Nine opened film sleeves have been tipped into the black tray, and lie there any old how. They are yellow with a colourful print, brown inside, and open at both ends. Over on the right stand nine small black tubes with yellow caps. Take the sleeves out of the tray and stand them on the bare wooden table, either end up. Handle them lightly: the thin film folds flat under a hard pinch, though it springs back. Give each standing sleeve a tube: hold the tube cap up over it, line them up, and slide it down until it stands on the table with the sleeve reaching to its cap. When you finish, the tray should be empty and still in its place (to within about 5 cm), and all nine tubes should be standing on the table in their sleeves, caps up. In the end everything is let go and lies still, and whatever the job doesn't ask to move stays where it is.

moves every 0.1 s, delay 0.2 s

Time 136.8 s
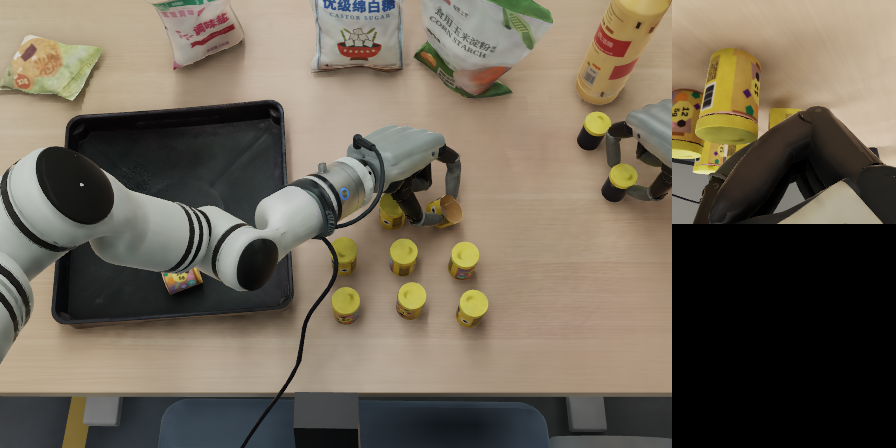C567 R574705350459591488460494591029e590604286 L519707342561570463552499585026e439617302

L496505500500500501525
R500494500 L498503498500500500514
R500488500 L498503499500500500505
R499481503 L498501499
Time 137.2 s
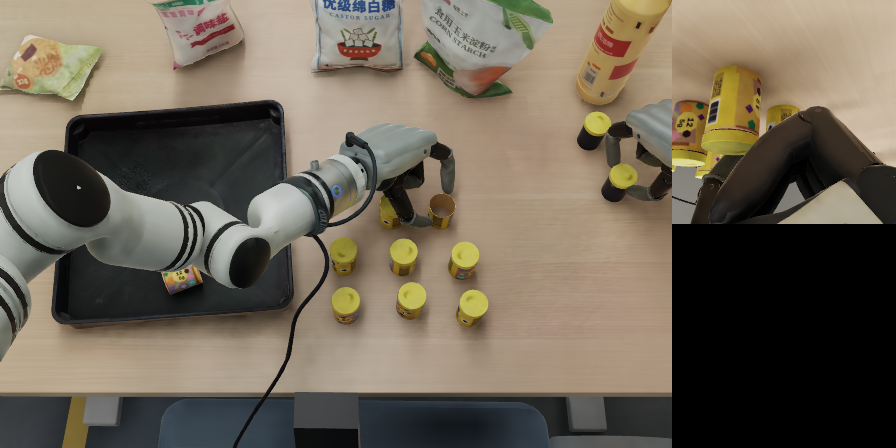C567 R574705349459590488460494591029e591603286 L518708343561570463552499585043e439617302

R498477503
R491479502501498500500 L499491500
R486483501501497500500 L499482502
R480487500500495501500 L496474502500497500500
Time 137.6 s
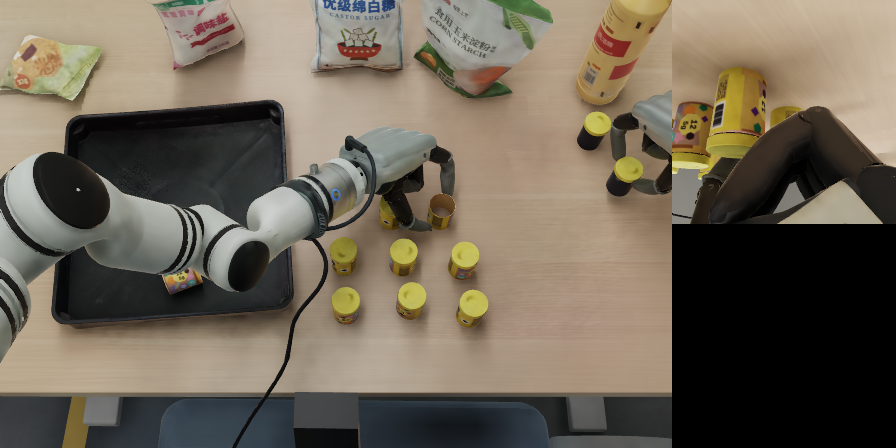C567 R573697349460591488459494591029e592596287 L517708342560571463552500585044e438615303

R480490500500495501500 L492472501500495500500
R478492500500494500500 L483478499500491501500
R477494499500494500500 L476485499501488502500
R477494500501494500500 L472492496501486503500
